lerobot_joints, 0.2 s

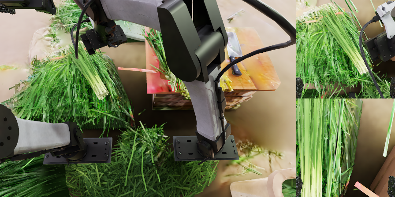R joints 45 122 102 -47 4 15, 363 139 395, 32 22 -92, 48 -88 -4, 94. L joints 12 76 99 -85 7 11, 271 251 613, 47 -1 -88, -2 -100 0, 94. Camera -83 -3 859, 44 -3 -90, -2 -100 2
{"right_j1.pos": 45.3, "right_j2.pos": 121.6, "right_j3.pos": 102.1, "right_j4.pos": -47.5, "right_j5.pos": 4.2, "right_j6.pos": 15.5, "right_grip.pos": 100, "left_j1.pos": 12.0, "left_j2.pos": 76.3, "left_j3.pos": 99.5, "left_j4.pos": -85.0, "left_j5.pos": 6.6, "left_j6.pos": 11.4, "left_grip.pos": 100}

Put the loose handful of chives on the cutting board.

{"right_j1.pos": 48.2, "right_j2.pos": 129.5, "right_j3.pos": 109.5, "right_j4.pos": -45.9, "right_j5.pos": 4.4, "right_j6.pos": 17.9, "right_grip.pos": 100, "left_j1.pos": 12.0, "left_j2.pos": 76.3, "left_j3.pos": 99.5, "left_j4.pos": -85.0, "left_j5.pos": 6.6, "left_j6.pos": 11.4, "left_grip.pos": 100}
